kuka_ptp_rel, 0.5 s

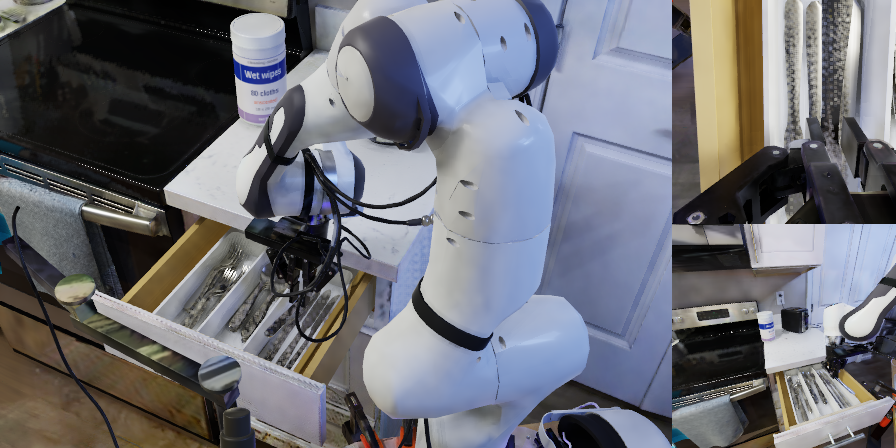R joints 7 7 13 -147 17 145 41, 373 167 -68, -19 12 -97, 56 83 -1, 19. Camera -460 228 840, 74 -11 -66, -14 -99 1

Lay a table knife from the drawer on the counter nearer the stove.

PTP_REL {A1 -0.29, A2 -0.06, A3 0.30, A4 0.01, A5 -0.09, A6 -0.05, A7 0.10}
GRIP(0.0)
